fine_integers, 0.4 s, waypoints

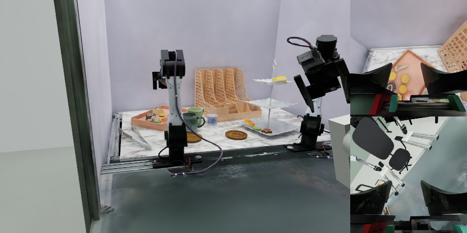R -282 -91 297, -76 56 -34, 65 61 -45, 88. L 575 261 196, 96 -6 -27, -5 -100 1, 87. Camera -875 492 478, 93 -19 -30, -20 -98 0
-28235,-9065,29743,-10325,-16128,-935,8820,57544,26058,19595,24697,-538,18682,8692

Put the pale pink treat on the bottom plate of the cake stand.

-28212,-9061,29746,-10321,-16129,-923,8820,60827,29450,11308,26471,1614,18034,8818
